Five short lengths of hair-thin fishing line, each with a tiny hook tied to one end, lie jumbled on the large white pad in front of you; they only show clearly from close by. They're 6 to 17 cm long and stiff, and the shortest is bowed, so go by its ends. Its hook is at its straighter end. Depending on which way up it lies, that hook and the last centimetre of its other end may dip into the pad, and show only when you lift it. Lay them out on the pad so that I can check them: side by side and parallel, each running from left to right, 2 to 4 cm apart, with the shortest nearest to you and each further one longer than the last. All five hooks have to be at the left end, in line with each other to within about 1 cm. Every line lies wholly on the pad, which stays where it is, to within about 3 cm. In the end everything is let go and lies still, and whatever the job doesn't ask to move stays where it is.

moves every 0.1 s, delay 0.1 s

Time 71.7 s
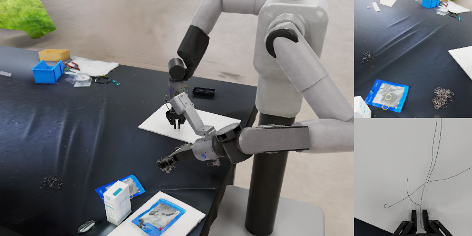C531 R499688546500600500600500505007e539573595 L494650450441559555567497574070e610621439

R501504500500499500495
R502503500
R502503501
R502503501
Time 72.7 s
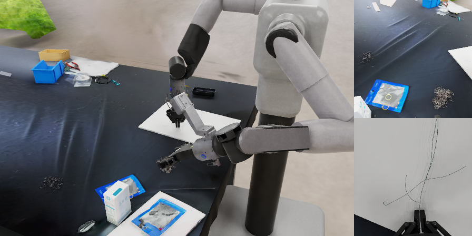C531 R500684546500600500600500505001e539571595 L494650450441559555567497574070e610621439

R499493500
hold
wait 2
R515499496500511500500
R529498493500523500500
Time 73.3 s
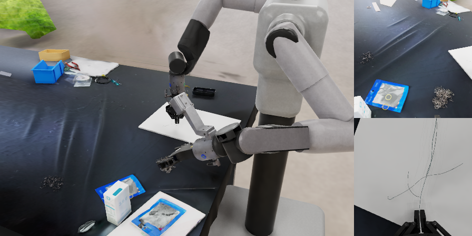C531 R500681547499600501600501501001e540570597 L494650450441559555567497574070e610621439

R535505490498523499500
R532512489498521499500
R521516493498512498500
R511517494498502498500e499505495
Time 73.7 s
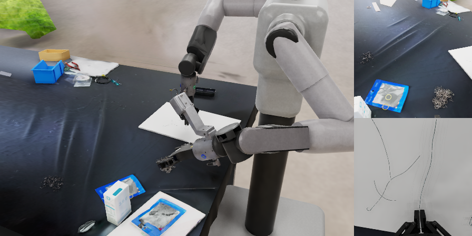C531 R511683544499600501596501471001e542579605 L494650450441559555567497574070e610621439

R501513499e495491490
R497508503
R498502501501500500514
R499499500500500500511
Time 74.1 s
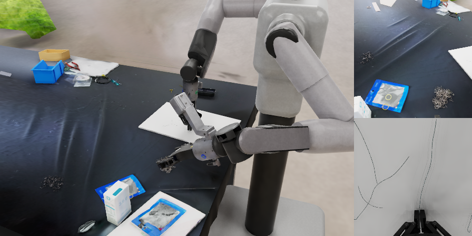C531 R512688543500600500595500470003e542580603 L494650450441559555567497574070e610621439

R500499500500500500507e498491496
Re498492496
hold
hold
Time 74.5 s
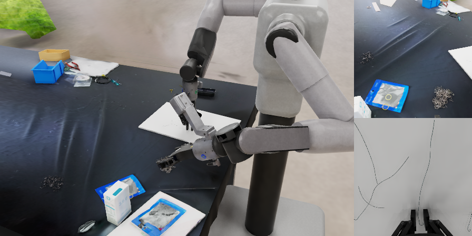C531 R512687543501600500595499469012e541578602 L494650450441559555567497574070e610621439

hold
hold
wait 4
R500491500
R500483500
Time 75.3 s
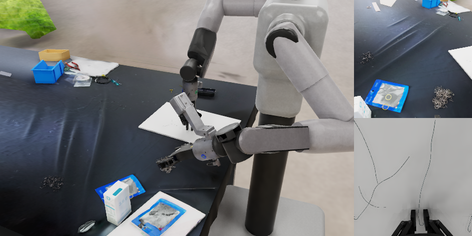C531 R513687543500600500595500470012e541577602 L494650450441559555567497574070e610621439

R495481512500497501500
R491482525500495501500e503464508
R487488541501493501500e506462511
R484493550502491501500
